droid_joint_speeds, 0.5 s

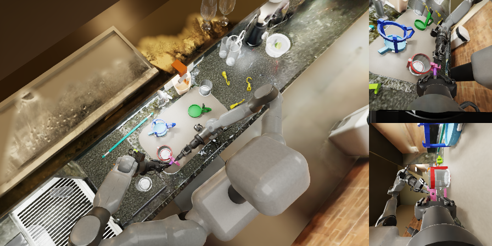R joints -3 40 -84 99 129 -19 -44, 273 87 70, -7 100 1, -2 1 -100, 26. L joints -61 -38 125 -111 -81 22 43, 277 130 76, -29 -59 -75, -83 -23 50, 13. Camera 132 133 1272, 23 -18 -96, -62 -79 0

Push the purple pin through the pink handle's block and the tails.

[0.00, 0.00, 0.00, 0.00, 0.00, 0.00, 0.00, 1.00, 0.01, -0.08, 0.01, 0.01, -0.07, -0.04, -0.03, 1.00]
